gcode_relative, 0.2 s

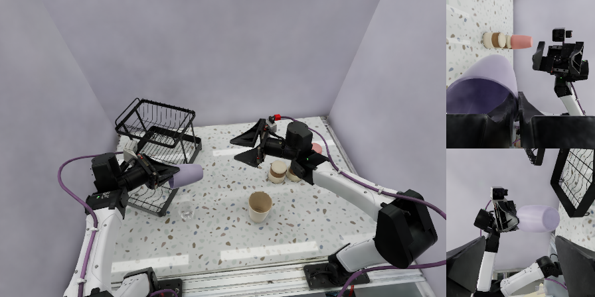R 337 -11 318, 47 88 -11, 5 -15 -99, 87. L 294 191 294, 62 -74 -26, 2 -32 95, 5. Camera -108 56 873, 63 -3 -78, -9 -100 -3

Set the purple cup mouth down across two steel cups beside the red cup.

T1 G91 G1 X-4.7 Y15.3 Z-7.1 A2.6 B1.3 C1.5 S88.4
T2 G91 G1 X11.9 Y-6.5 Z7.2 A-4.2 B0.3 C1.0 S0.0
